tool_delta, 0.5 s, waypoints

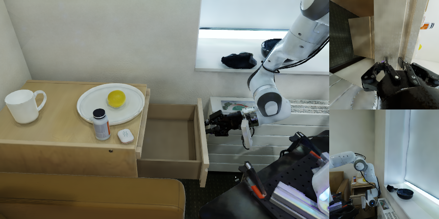R 173 757 794, -94 35 2, -35 -94 1, 40. Camera 829, 0 64 77, 100 0 0

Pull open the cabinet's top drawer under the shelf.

R499498468510498500499
